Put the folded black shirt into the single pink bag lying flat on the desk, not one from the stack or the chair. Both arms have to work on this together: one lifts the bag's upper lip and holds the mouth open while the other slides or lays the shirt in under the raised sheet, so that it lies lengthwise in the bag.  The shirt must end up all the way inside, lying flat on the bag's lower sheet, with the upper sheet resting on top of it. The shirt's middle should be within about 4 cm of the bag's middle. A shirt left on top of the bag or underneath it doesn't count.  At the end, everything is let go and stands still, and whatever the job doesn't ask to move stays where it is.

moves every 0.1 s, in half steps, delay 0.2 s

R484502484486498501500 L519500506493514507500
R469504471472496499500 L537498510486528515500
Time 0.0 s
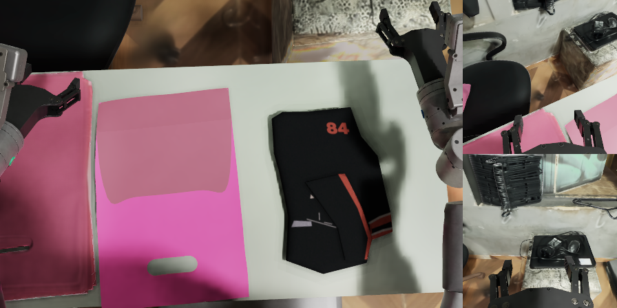C578 R569706352486525596599500515072e582702209 L430710326522558579596502472073e422697200

R459492468470496499500 L541496512486532519500
R459492468472496499500 L541500512486532519500
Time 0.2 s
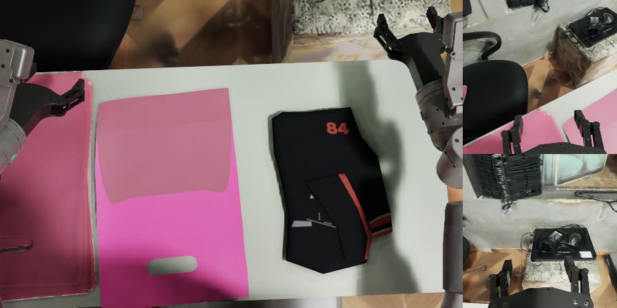C578 R567707350485533593599501516072e582702209 L433710326525561575594504465073e419695202

R457492467474496501500 L539502508484532516500
R461496468474498501500 L537500508484532516500
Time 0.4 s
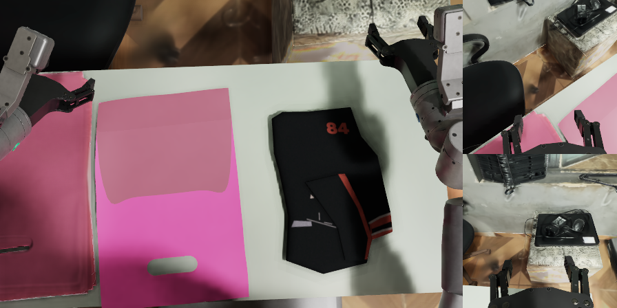C578 R563708345484546587599503517072e581702212 L439709327531568567587508451073e410689209

R461496468476498501500 L536502506486530519500
R461498468476496501500e570480538 L534502504486530519500
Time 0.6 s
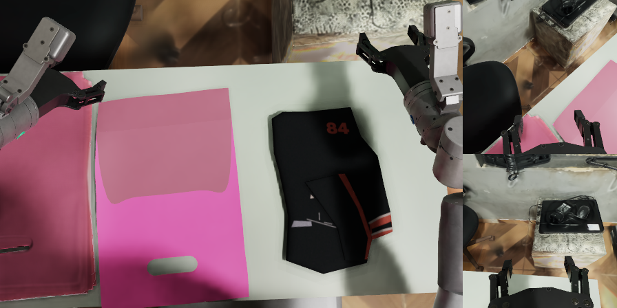C578 R560708342483554583598504517072e579702213 L443710328534572560582509443073e406685214

R463500468478496500500e616466544 L534504500484532518500
R472512459473496493500e631452554 L530504499486532519500
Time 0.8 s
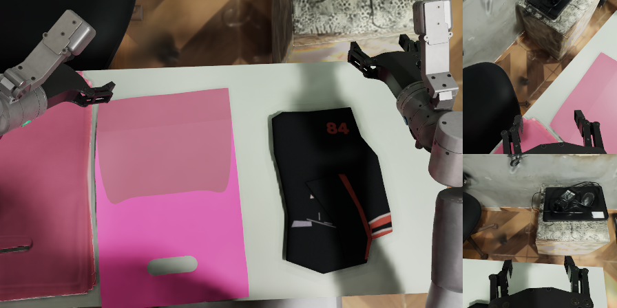C578 R556708339482560578598507517072e579702216 L447710328536577552574511434073e402680220

R465518448467496492500e601456555 L530504497486532519500
R466520444465496492500e571462554 L531504495486532517500
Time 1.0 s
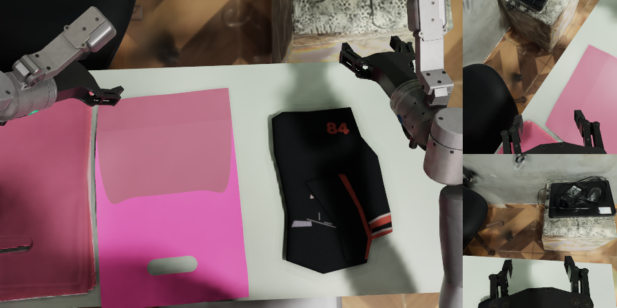C578 R553708338480563575598510517072e586700219 L450711327536583543565511425073e400674227

R466520442467496492500e541472547 L529504493486532517500e496442560
R465518446471496493500e518482538 L527506489486532519500e500440558
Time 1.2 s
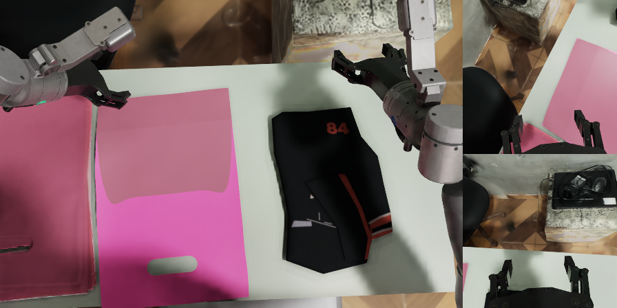C578 R550709334480569570598511517072e593697223 L454712326536587534555510417073e399669233

R467512454478496496500 L522506486486532519500
R471508467484498498500 L526508485486532517500
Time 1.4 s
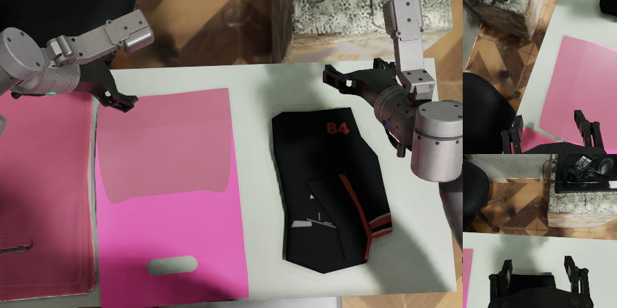C578 R546711329481577561598511517072e596695227 L457713324534591525544508410073e399664239

R471510469486498501500e595424552 L526510479486532517500
R489510473491498493500 L527510475486532517500e515436552
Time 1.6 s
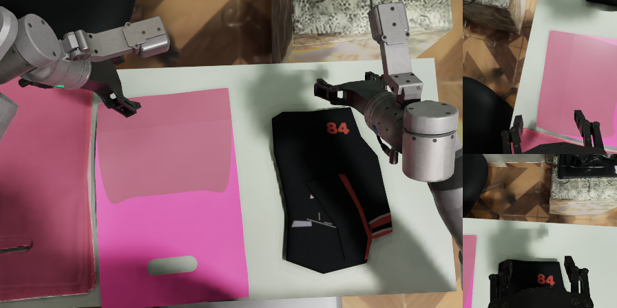C578 R540713323478582553597515517072e601690231 L460714322530594514529505405073e401659245

R481508470490498495500 L523510474489522525500
R477510467490498497500e538444538 L515512473496512534500
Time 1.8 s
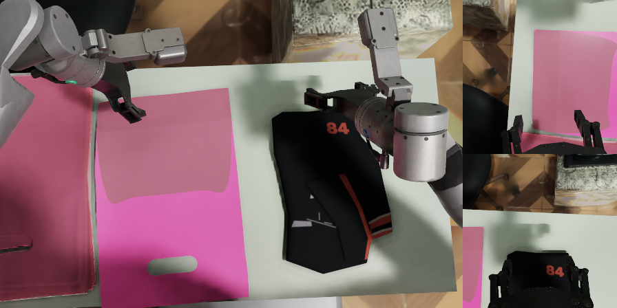C578 R539714320480584550598513516072e608684236 L464715318527596505517500402073e402654250

R483508472494498497500 L522514464496512534500
R479510468494498499500 L520514458496512534500
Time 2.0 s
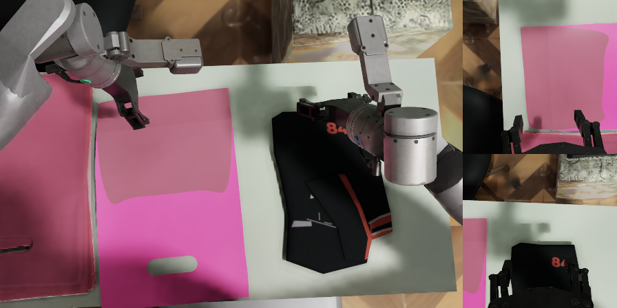C578 R537715316481587546598513516072e611679239 L465717316515599502514500401073e404648255

R477514465492500499500e514468522 L521514454487506509500
R481514468e514468524 L523514450477502486500
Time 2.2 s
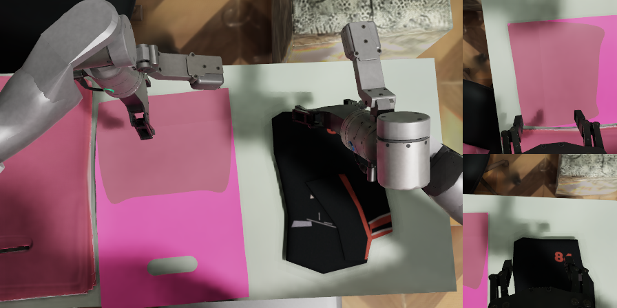C578 R534716313480588544598514516072e613676242 L467718312503600500510500401073e407645259

R481512468498498498500 L513518451474498479500e485502486
R481512466496498500500 L514520447474496477500e484502484
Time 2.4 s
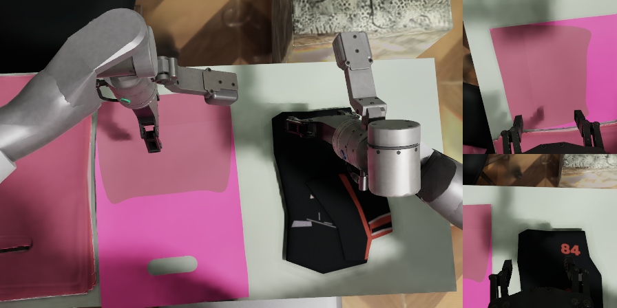C578 R533718310481589542598514515072e614674243 L470719307506600494509494401073e408643260

R479514466e503486510 L508522445487496489500
R479514466e505484511 L506524440
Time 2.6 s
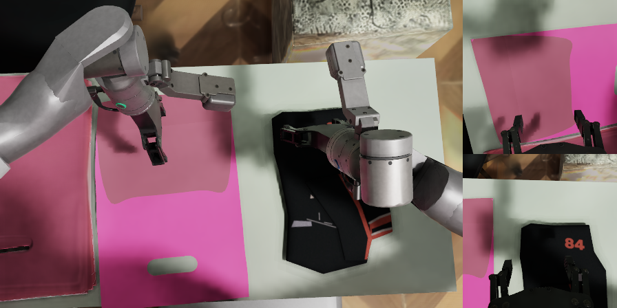C578 R531719306481589541598514515072e615672244 L473722300517597482508481402073e406644258

R485514468 L514522427
R485516470502500502500 L511520429e480498478
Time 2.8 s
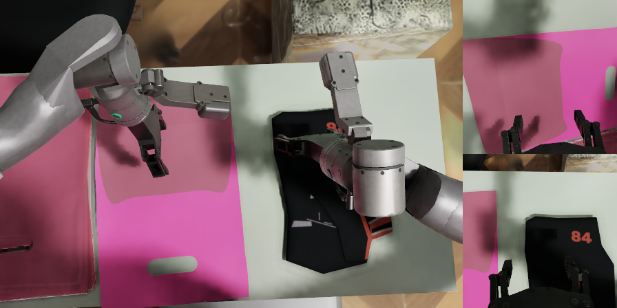C578 R529720303480589540598515515072e615672245 L472724296517597482509480402073e404645256

R490512477 L507514452e487486491
R491514475502502504500e512482505 L501514454
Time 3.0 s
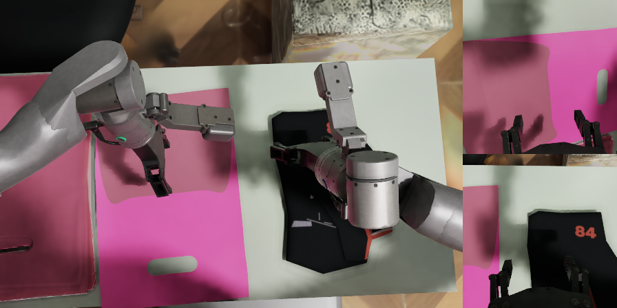C578 R527722301480589542598515515072e615672245 L475726287518597482509480403073e402646253

R488516477504504504500e514480505 L504516440
R494514479 L506516440
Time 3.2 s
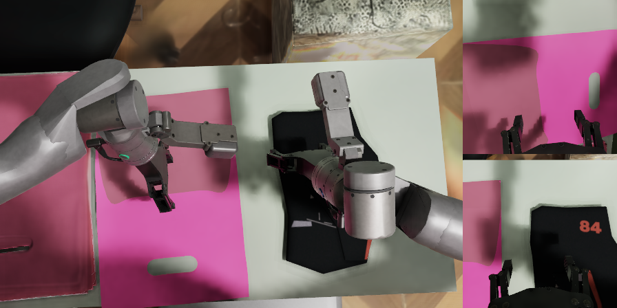C578 R526723298479588542598517514072e616671244 L474728284517597482509481402073e401646252

R492514479504502504500 L504514444
R490516477507504507500 L502518438
